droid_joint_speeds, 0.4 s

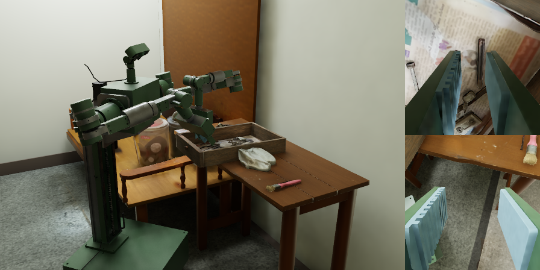R joints 19 42 0 -107 108 60 -3, 454 -200 236, 29 57 -77, 89 -45 0, 39. L joints -13 68 -8 -133 -107 90 -1, 261 201 89, -1 -1 -100, -93 36 0, 18. Camera 944 -1614 804, -32 88 -34, 94 34 0

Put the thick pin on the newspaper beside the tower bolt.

[0.00, 0.00, 0.00, 0.00, 0.00, 0.00, 0.00, 0.56, 0.01, -0.04, -0.01, -0.10, 0.00, 0.01, -0.07, 0.79]
